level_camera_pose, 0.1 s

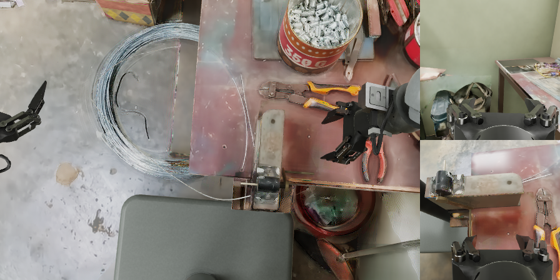R 226 1014 192, -36 93 -6, 9 10 99, 73. L -326 863 276, 33 26 91, 94 -2 -33, 89. Camera 1109, 0 98 19, 100 0 0
R557753298464593494509510599073 L419716319533526591594498467089

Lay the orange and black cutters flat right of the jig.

R561752305464593497510507599074
